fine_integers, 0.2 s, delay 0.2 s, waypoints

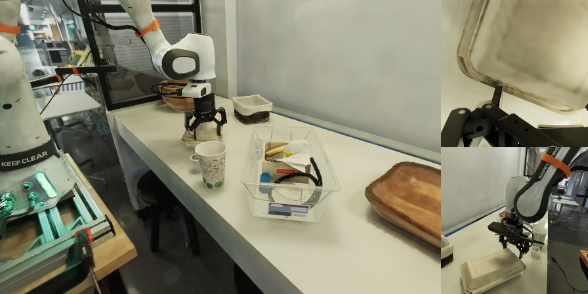R 499 -68 50, -1 -1 -100, 93 -38 -1, 88. Camera 28 -699 410, 57 68 -46, 75 -66 -5
49856,-6793,5020,-26050,-17532,242,8840

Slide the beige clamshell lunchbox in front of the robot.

49685,-6167,5721,-26203,-17281,-7,8840
